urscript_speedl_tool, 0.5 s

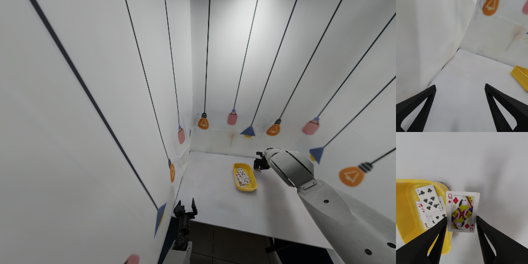R 508 810 554, -10 99 12, 99 11 -7, 54. L -72 805 300, 1 15 99, 96 -27 3, 90. Base. Camera 909, 0 61 79, 100 0 0

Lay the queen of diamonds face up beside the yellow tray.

speedl(in_tool([-0.005, 0.011, 0.004, 0.00, 0.00, 0.00]), a=5) # right
rq_move(110) # right
speedl(in_tool([0.000, 0.000, 0.000, 0.00, 0.00, 0.00]), a=5) # left
rq_move(2) # left
set_base([0.000, 0.000, 0.000])
